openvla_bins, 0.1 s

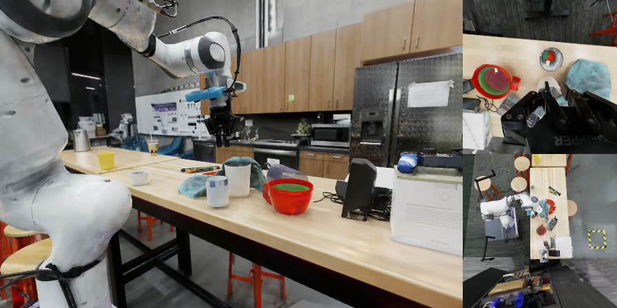R -28 -34 754, 6 99 13, -81 -2 58, 30. Camera 288, -4 -99 -16

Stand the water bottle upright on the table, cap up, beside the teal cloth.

142 127 146 117 114 122 155
